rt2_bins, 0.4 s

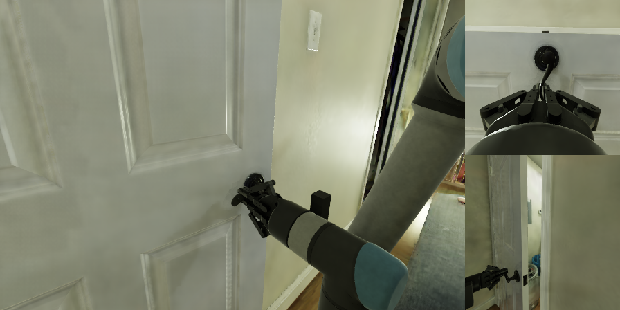R 690 148 99, 97 -22 0, 0 -2 -100, 9. Camera 404 522 351, 62 -71 -32, -75 -66 0

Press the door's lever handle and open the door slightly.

0 127 128 129 129 127 128 240
